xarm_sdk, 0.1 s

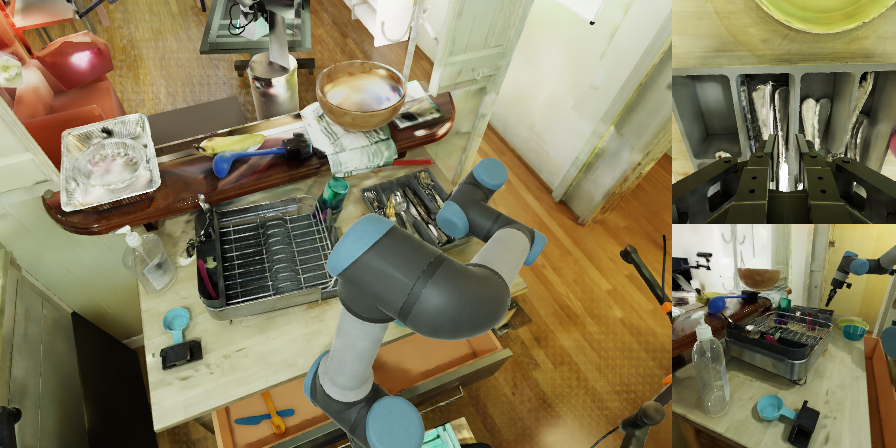R 450 -378 118, 28 5 -96, -1 100 5, 16. Camera -104 169 1069, 55 -22 -80, -36 -93 0
arm.set_servo_cartesian([450.2, -377.7, 118.3, 177.2, 16.4, -180.0])
arm.set_gripper_position(160)

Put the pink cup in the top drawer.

arm.set_servo_cartesian([461.2, -331.2, 154.9, 175.4, 8.7, -179.9])
